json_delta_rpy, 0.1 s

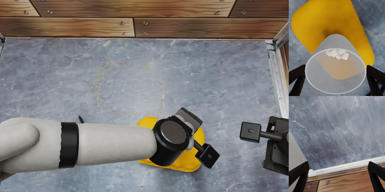R 328 -339 171, 0 0 -100, 96 -27 0, 87. L 349 -86 161, -1 0 -100, -78 63 0, 88. Camera 254 -24 777, 33 4 -94, 4 -100 -3

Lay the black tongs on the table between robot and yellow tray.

{"left": {"position": {"x": 0.6, "y": 5.7, "z": 15.1}, "grip": 1.00}}
